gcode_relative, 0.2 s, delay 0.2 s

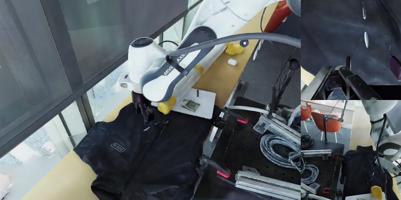R 636 98 101, 1 1 -100, -90 45 0, 65. Camera 298 551 747, 40 -60 -69, -83 -55 0

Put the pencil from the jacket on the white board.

G91 G1 X0.0 Y0.0 Z0.0 A0.0 B0.0 C0.0 S65.0
